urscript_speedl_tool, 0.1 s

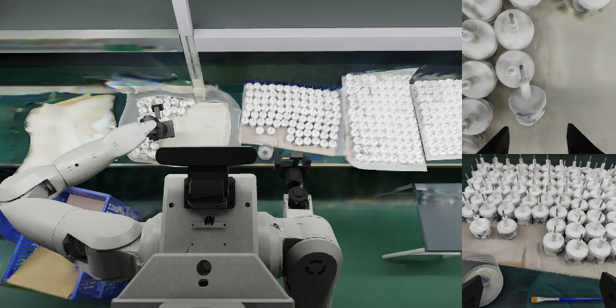R 220 1132 397, 1 42 91, 100 0 -1, 89. L -282 1177 518, 8 95 32, 99 -12 11, 43. Camera 1257, -1 94 34, 100 1 0

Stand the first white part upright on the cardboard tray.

speedl(in_tool([0.000, 0.000, 0.000, 0.00, 0.00, 0.00]), a=5) # right
rq_move(3) # right
speedl(in_tool([0.003, -0.005, 0.017, 0.00, -0.25, -0.19]), a=5) # left
rq_move(131) # left
